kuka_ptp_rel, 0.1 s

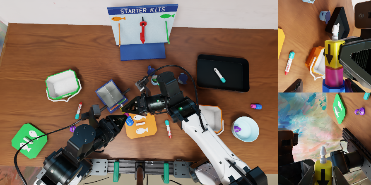R joints 31 87 60 -17 -65 53, 236 58 251, -19 94 -29, -1 -30 -95, 15. L joints -36 40 43 -36 12 -85, 196 72 257, 56 -63 -54, 37 -39 84, 41. Camera 145 6 874, 25 1 -97, 3 -100 0

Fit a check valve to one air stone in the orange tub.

R: PTP_REL {A1 -0.98, A2 -0.83, A3 0.12, A4 -4.08, A5 1.09, A6 -2.68}
R: GRIP(0.0)
L: PTP_REL {A1 0.83, A2 -0.90, A3 0.79, A4 -2.16, A5 0.58, A6 0.20}
L: GRIP(42.0)
